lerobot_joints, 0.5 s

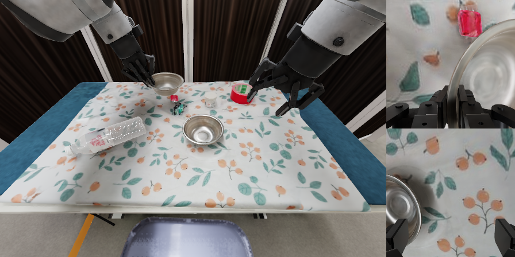R joints 50 -17 -52 -158 5 153 -31, 409 -205 158, 9 27 -96, -33 -90 -29, 75. L joints -3 21 -2 -120 -32 140 -27, 581 148 120, 2 -35 -93, 5 -93 36, 7. Camera 108 -30 384, 68 3 -73, 4 -100 0
{"right_j1.pos": 50.2, "right_j2.pos": -16.9, "right_j3.pos": -52.2, "right_j4.pos": -158.4, "right_j5.pos": 5.3, "right_j6.pos": 152.9, "right_j7.pos": -30.9, "right_grip.pos": 88, "left_j1.pos": -2.9, "left_j2.pos": 21.5, "left_j3.pos": -1.9, "left_j4.pos": -120.3, "left_j5.pos": -32.1, "left_j6.pos": 140.0, "left_j7.pos": -27.4, "left_grip.pos": 8}

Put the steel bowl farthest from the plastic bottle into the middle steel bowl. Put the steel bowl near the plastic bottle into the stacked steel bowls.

{"right_j1.pos": 41.8, "right_j2.pos": -24.9, "right_j3.pos": -49.1, "right_j4.pos": -157.8, "right_j5.pos": -0.9, "right_j6.pos": 145.7, "right_j7.pos": -29.6, "right_grip.pos": 100, "left_j1.pos": -7.9, "left_j2.pos": 12.2, "left_j3.pos": -4.8, "left_j4.pos": -133.4, "left_j5.pos": -34.6, "left_j6.pos": 146.6, "left_j7.pos": -33.4, "left_grip.pos": 0}
